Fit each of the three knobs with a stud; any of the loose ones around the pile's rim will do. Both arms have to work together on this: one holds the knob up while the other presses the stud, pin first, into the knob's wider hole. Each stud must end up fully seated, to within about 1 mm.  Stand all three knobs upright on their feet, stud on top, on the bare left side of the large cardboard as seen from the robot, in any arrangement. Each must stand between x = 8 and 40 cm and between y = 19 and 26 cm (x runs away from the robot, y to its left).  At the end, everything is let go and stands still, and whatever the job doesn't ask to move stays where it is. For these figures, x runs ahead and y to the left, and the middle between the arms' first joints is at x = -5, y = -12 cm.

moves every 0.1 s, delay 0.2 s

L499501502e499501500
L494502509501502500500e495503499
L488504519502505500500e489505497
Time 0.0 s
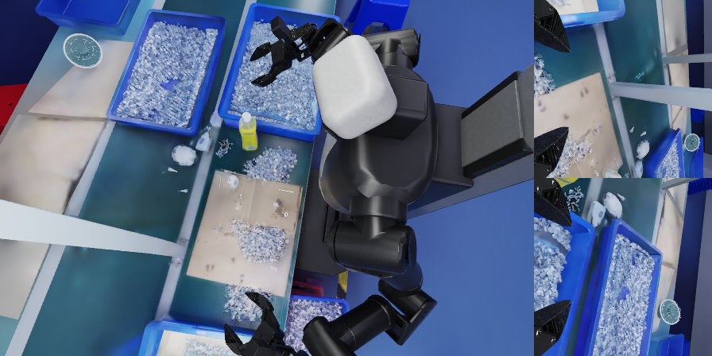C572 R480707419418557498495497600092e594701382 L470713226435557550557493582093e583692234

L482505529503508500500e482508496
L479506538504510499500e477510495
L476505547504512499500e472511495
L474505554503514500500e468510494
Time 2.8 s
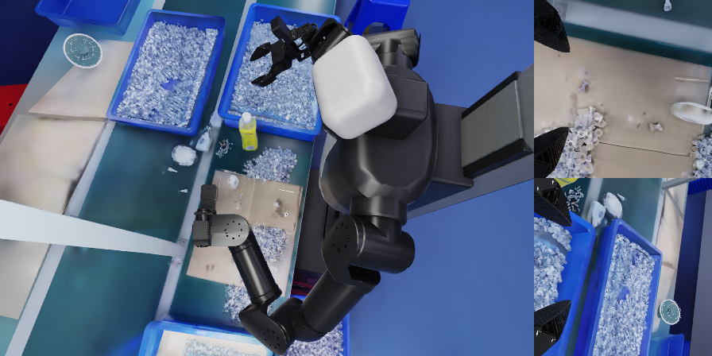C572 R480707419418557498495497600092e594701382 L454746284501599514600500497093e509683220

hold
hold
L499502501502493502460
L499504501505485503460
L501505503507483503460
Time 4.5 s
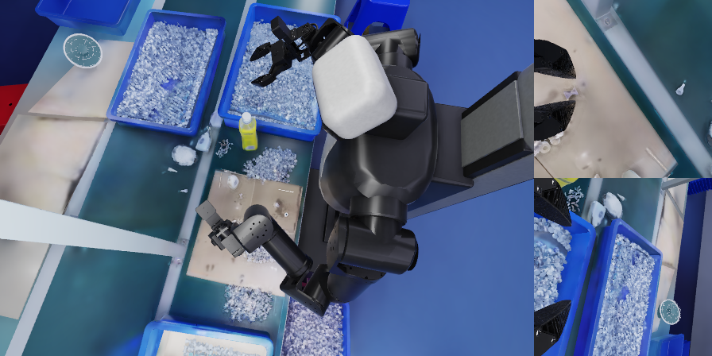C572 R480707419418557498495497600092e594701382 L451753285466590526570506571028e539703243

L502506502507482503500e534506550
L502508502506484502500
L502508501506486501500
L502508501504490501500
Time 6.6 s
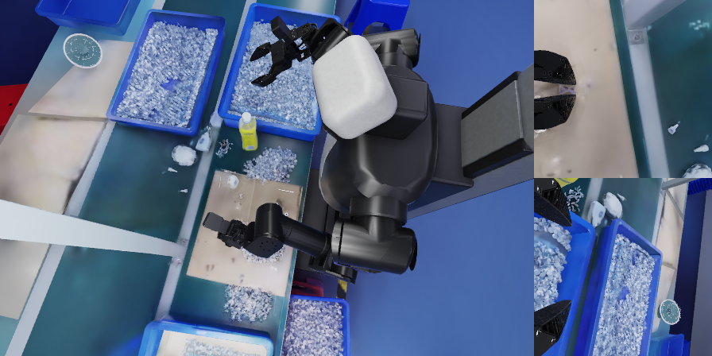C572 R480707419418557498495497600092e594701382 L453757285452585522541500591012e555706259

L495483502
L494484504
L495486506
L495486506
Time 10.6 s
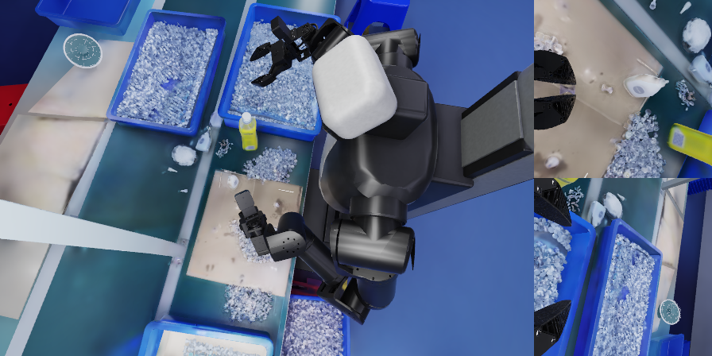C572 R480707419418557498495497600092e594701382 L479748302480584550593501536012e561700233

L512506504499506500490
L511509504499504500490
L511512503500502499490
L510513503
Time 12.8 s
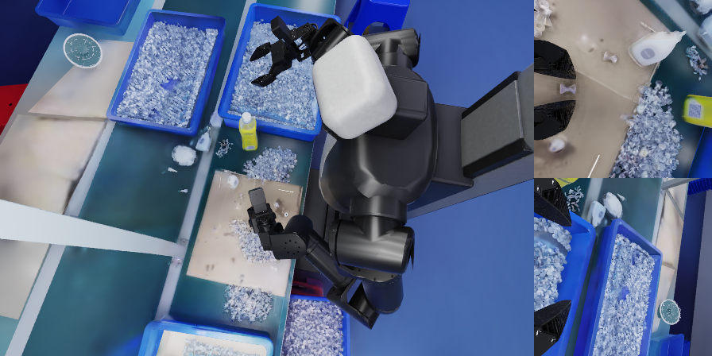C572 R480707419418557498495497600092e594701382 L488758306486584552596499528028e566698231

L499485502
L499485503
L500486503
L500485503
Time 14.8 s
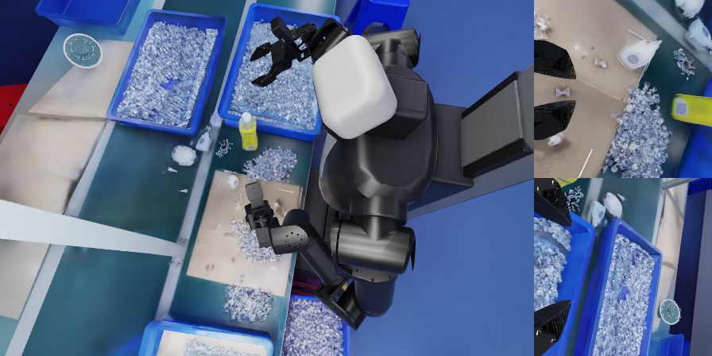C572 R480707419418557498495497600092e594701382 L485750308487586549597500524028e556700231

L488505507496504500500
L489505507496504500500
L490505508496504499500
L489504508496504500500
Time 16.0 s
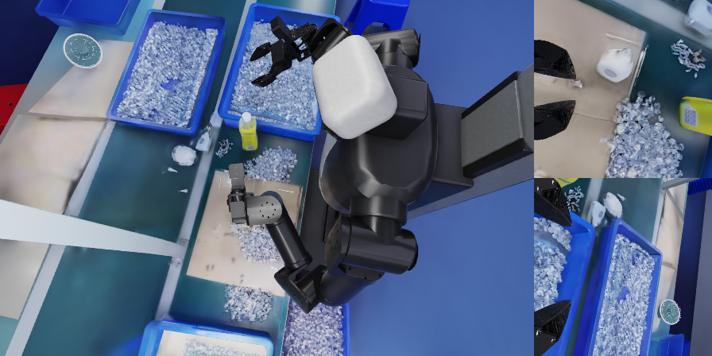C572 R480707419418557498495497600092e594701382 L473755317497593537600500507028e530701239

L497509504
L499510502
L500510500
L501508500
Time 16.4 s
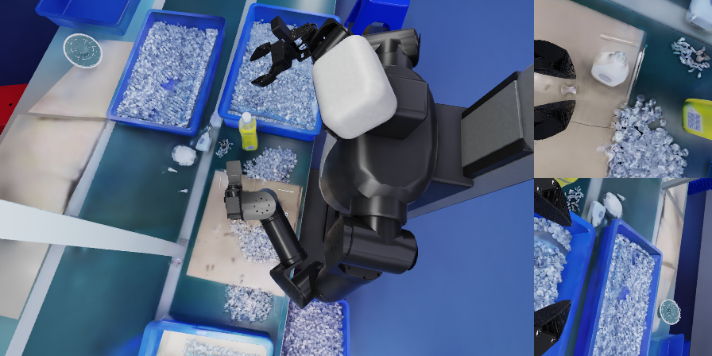C572 R480707419418557498495497600092e594701382 L471758319498594535600500505028e528702242

L501504500
hold
L501501501500501500472
L501501501500501500472
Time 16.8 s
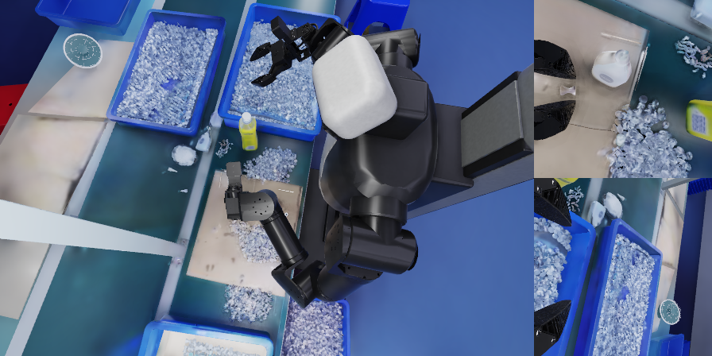C572 R480707419418557498495497600092e594701382 L471760318498594535600500505028e529702242

L501501500500500500481
L500501500500500500489
L500501500500500500489
L500501500500500500489
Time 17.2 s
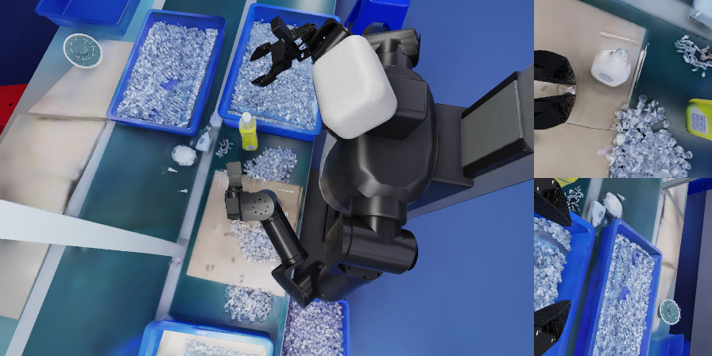C572 R480707419418557498495497600092e594701382 L471760319498594535600500505012e529702242

L501495498
L501490497
L500486498
L498485500
L498485502
L498485504
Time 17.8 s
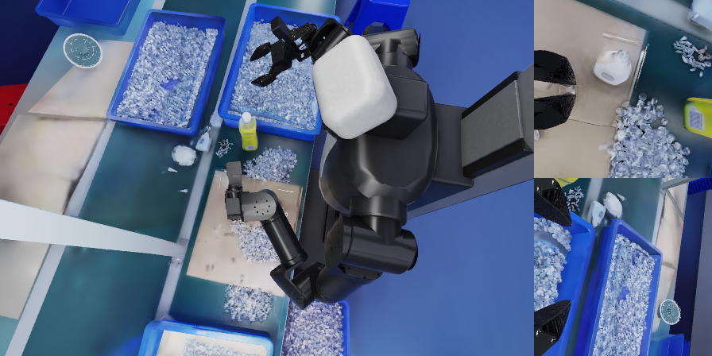C572 R480707419418557498495497600092e594701382 L472756318499594535600499505012e527701241

L498490503e489496498
L499495502e492497497
L499498500
hold
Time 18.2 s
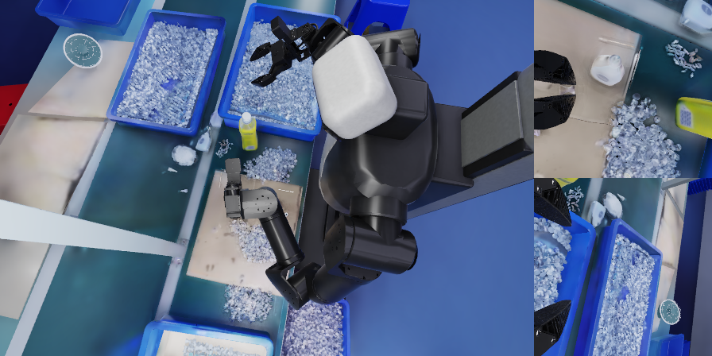C572 R480707419418557498495497600092e594701382 L472753318499594535600500505012e524700241

L499499500
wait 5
L505500500
L510500500500498500490
L515501500
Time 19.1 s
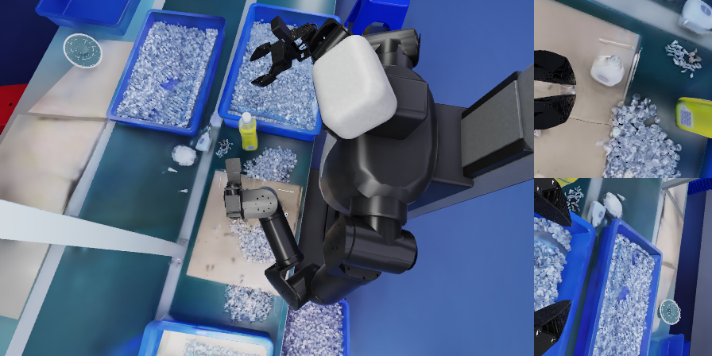C572 R480707419418557498495497600092e594701382 L472752319498594535600500505012e524700240

L517502501500498499490
L517502501
L517502501500499499490
L517502501500498499490
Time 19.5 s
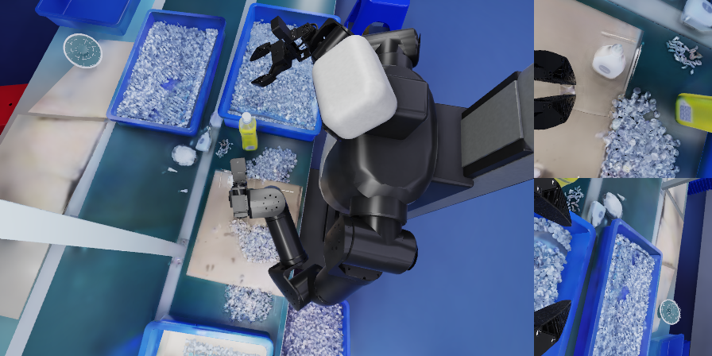C572 R480707419418557498495497600092e594701382 L477752318497594535600501508012e527701240

L516503500
L517502501500498499490e516505503
L516502500e518505504
L518503502501498499490
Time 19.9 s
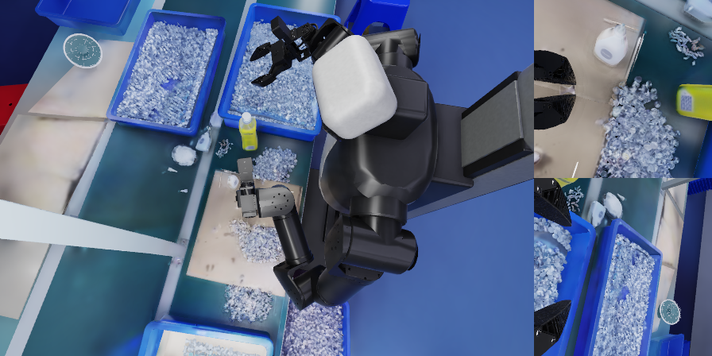C572 R480707419418557498495497600092e594701382 L482753318495594534599501511012e531702239

L515503501
L514505502
L512507501
L510509501500499499490e522504507
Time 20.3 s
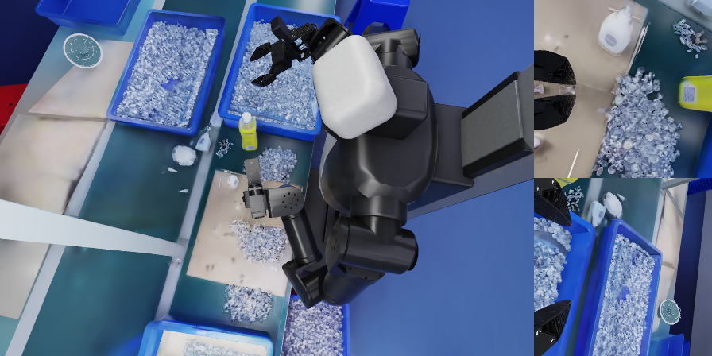C572 R480707419418557498495497600092e594701382 L487754318495594535599501513012e537703240

L508509501e523505509
L507511501
L503511499
L502507499
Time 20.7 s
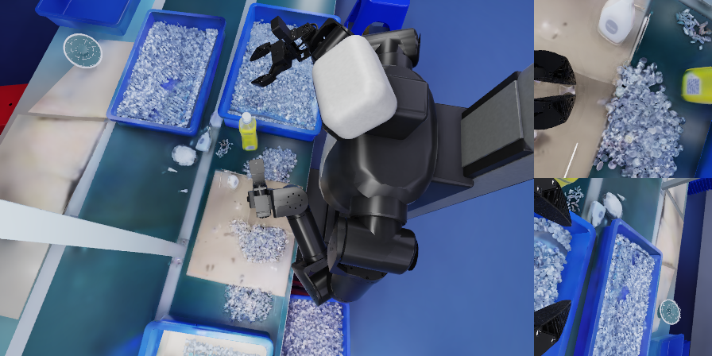C572 R480707419418557498495497600092e594701382 L490757319495594535599500513012e542704242

L502503499
L502501500500500500517
L502501500500500500517
L502501500500500499514
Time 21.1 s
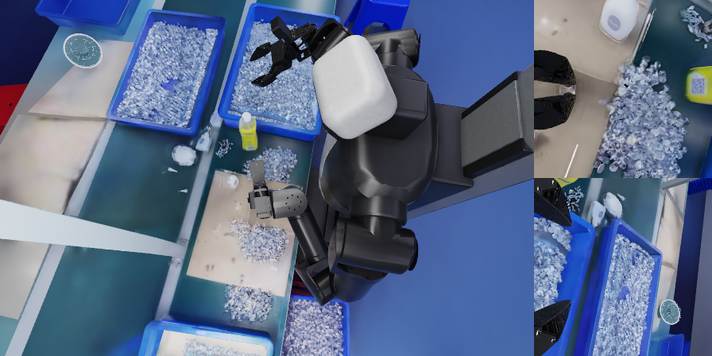C572 R480707419418557498495497600092e594701382 L490758319495593535599501513013e544704242

L502501500500500499506
hold
hold
hold
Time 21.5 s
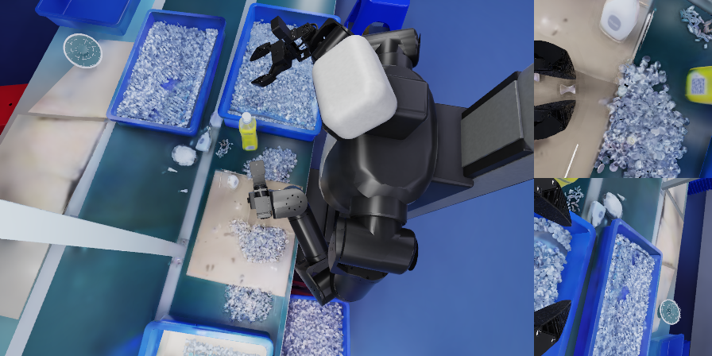C572 R480707419418557498495497600092e594701382 L490758319495593535599500513027e544704242

hold
L501496500
L501491500
L498486500
L495484500e498501504
L496485501e500501505
L498486502
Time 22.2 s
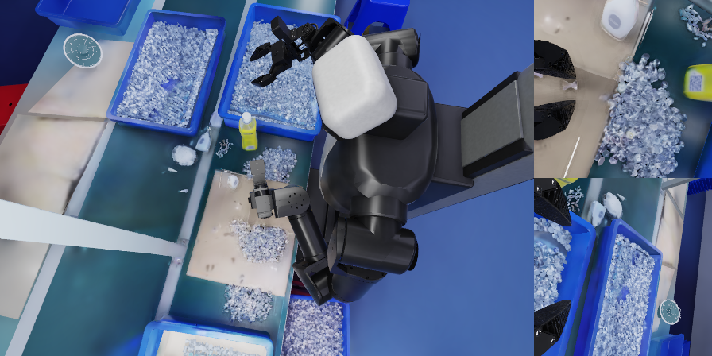C572 R480707419418557498495497600092e594701382 L491755318496594535599499513028e542704242

L497486501
L496485501
L496490500
L496495500e503501504
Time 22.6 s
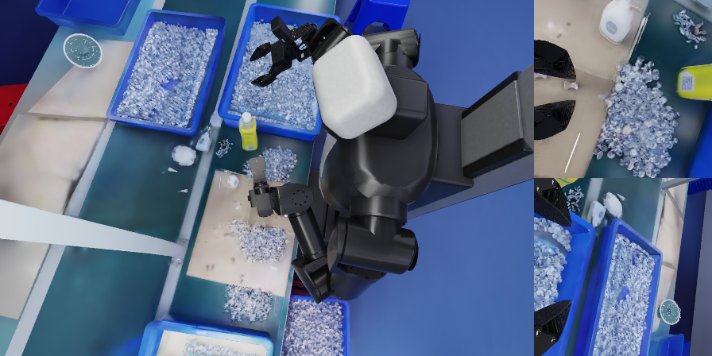C572 R480707419418557498495497600092e594701382 L491750318497594535599499514028e542704243

L497497500e505501504
L498498500
L498498500
L497498500
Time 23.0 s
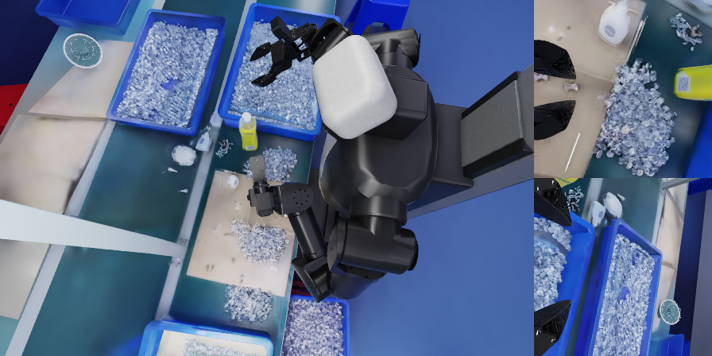C572 R480707419418557498495497600092e594701382 L491749319496594535599499513028e542704244

L498498500
L498499500
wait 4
L500496496503498496500
L500492492507496493500
L498490487508494492500
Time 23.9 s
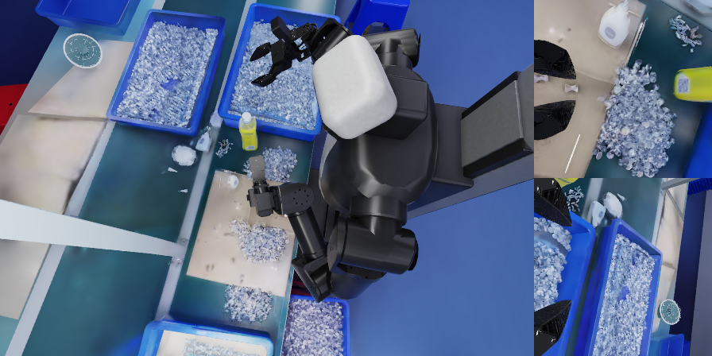C572 R480707419418557498495497600092e594701382 L491748319498593537599497514028e542704243

L498491486507494491500
L498491487507494491500
L497491487508494491500
L498491487508494491500
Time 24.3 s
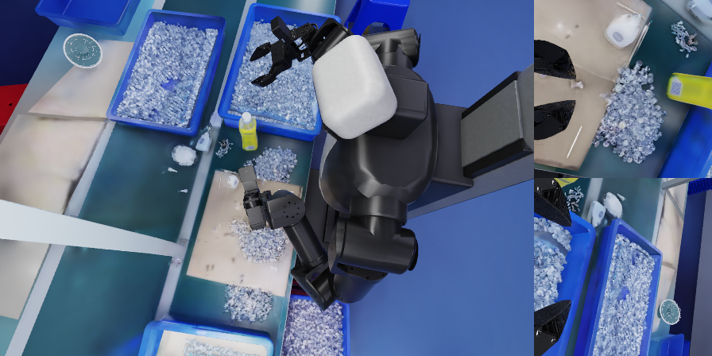C572 R480707419418557498495497600092e594701382 L491744315506588547596482520028e543703239

L498491486507494491500e498495485
L499491488508494491500e497494483
L496491486507494492500
L497491486507494492500
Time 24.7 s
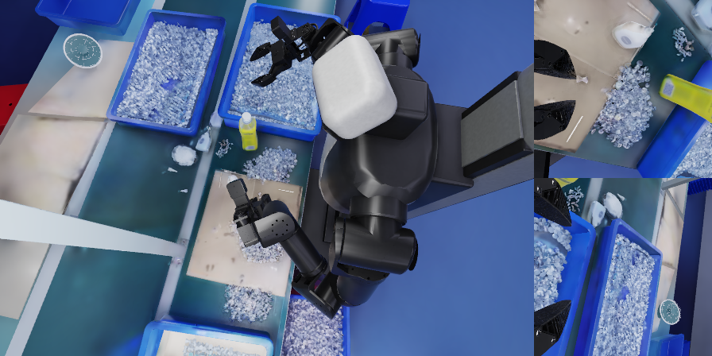C572 R480707419418557498495497600092e594701382 L491740311515580559591466523028e544702236

L498491487508494491500
L498492488508494490500e501496489
L498492487507494491500e499495486
L496492484506494492500
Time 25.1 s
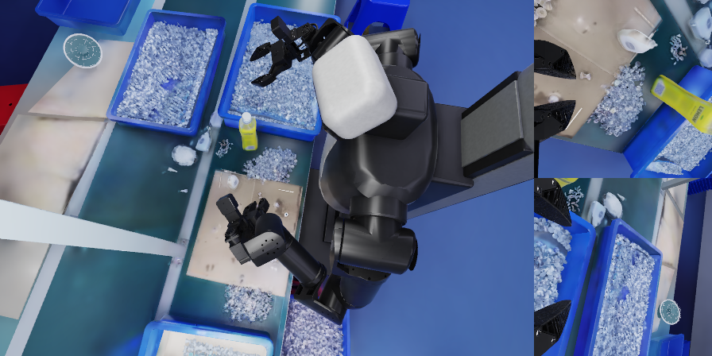C572 R480707419418557498495497600092e594701382 L491736307520569569584451525028e545701233

L498492487507494491500
L498492488508494490500
L499492488508494490500e502496490
L498493486507494491500
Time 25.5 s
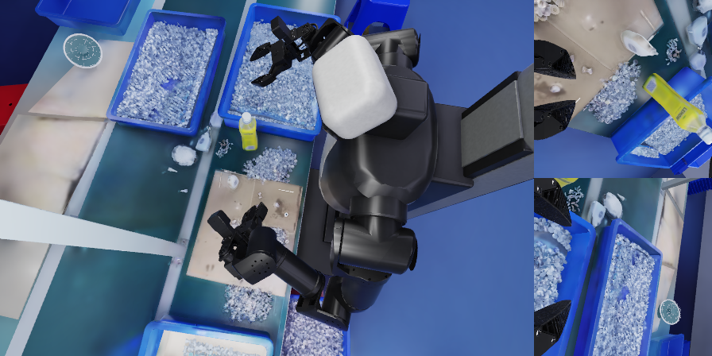C572 R480707419418557498495497600092e594701382 L490732303523559578575438524028e545700230

L498493485507494491500
L499492487508494490500
L498492488508494490500
L498492487507494491500
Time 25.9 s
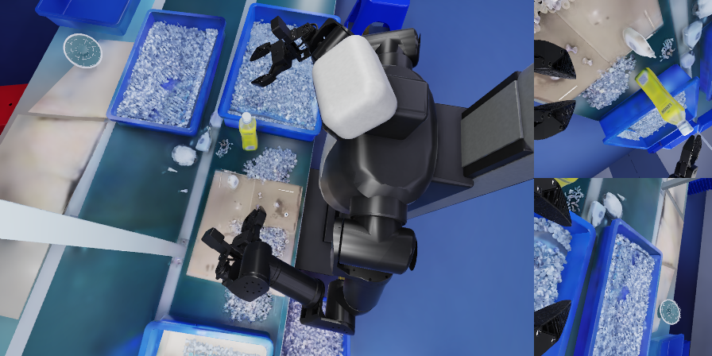C572 R480707419418557498495497600092e594701382 L490728298524546586564426522028e546699228

L499492487507494491500
L499492487507494490500
L499493487507495490500
L498492487508495491500
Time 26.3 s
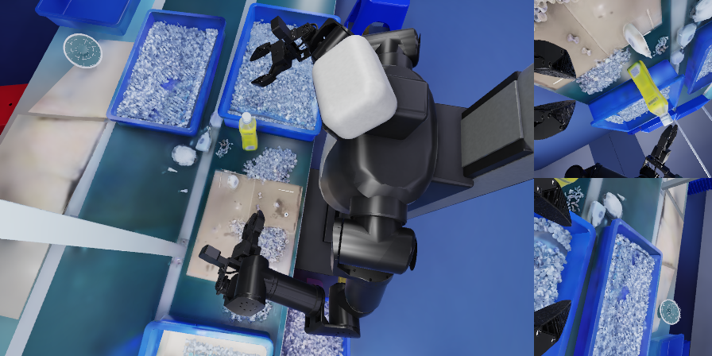C572 R480707419418557498495497600092e594701382 L489723294522532592552416517028e547698226

L499492487508494490500
L499493487507494490500
L499493487507495490500
L499492487508495491500
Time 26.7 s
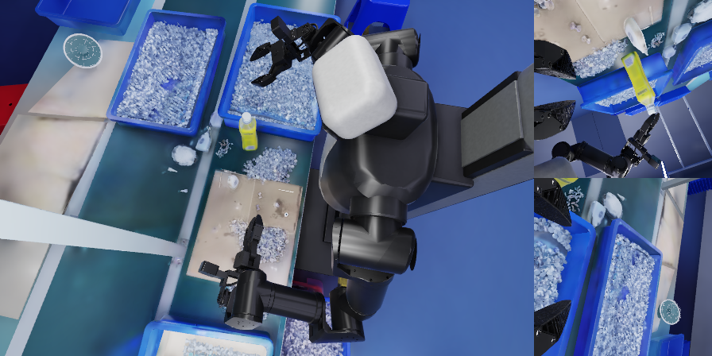C572 R480707419418557498495497600092e594701382 L488719290519518596539408510028e548697223

L499492487508494491500
L499492487507494490500
L499492488507495490500
L499492488508495490500
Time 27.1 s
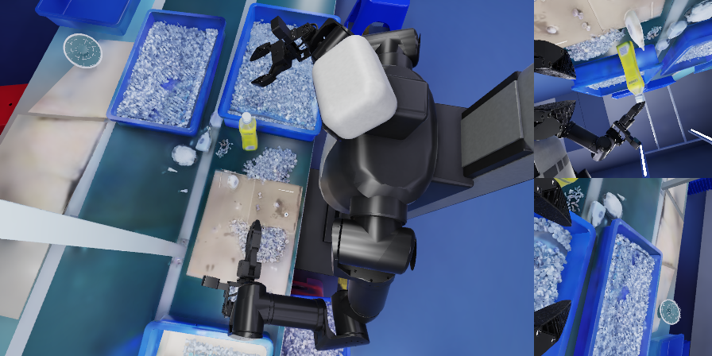C572 R480707419418557498495497600092e594701382 L488715285513505599526403501028e549695221

L499492488508494490500
L498493486507494490500
L498494485507495490500
L499494486507495490500
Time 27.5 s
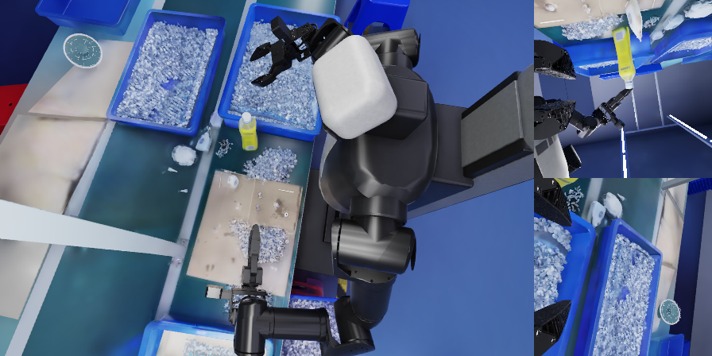C572 R480707419418557498495497600092e594701382 L487711281506491599513401490028e550693217

L499494487507495490500
L499494487507495490500
L499494487507495490500
L500498491503497494500
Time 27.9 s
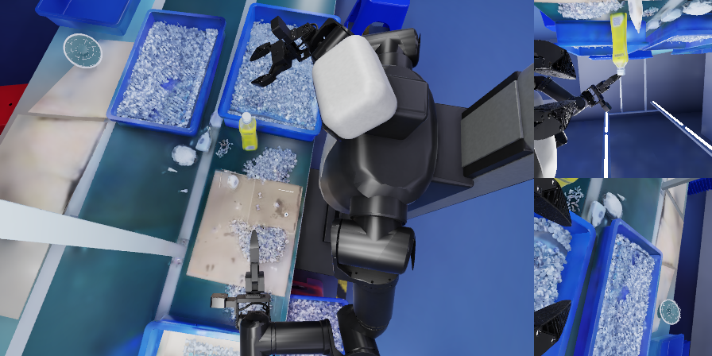C572 R480707419418557498495497600092e594701382 L487707277497479598501402479028e551690213

L501502496
hold
hold
hold
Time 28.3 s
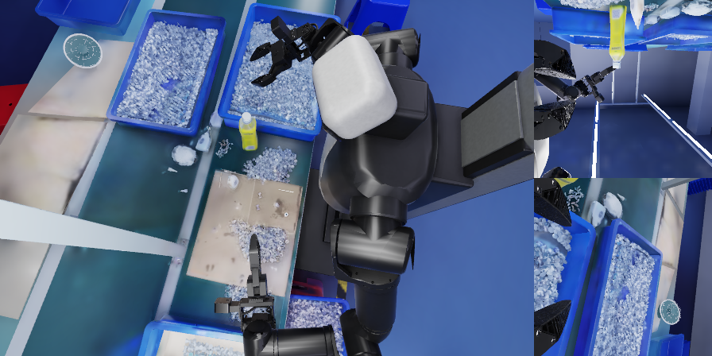C572 R480707419418557498495497600092e595701382 L486706275493476597496403476028e552688211

R508505488501495498463
R515509475503490495463
R517511472503489494469
R517511471503488495486
R519512470503488494500e529483512
